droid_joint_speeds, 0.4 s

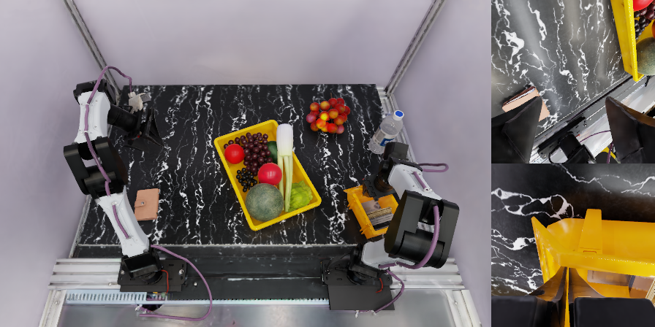R joints -19 82 44 -36 7 56, 251 -382 39, 22 -21 -95, -95 -27 -16, 0. L joints 16 121 113 -87 36 23, 367 323 160, 10 -58 -81, -11 -81 57, 71. Camera -172 14 963, 50 1 -86, 0 -100 -1

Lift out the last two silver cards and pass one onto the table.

[0.09, 0.15, 0.12, 0.02, 0.02, 0.08, 1.00, 0.00, 0.00, 0.00, 0.00, 0.00, 0.00, 0.18]
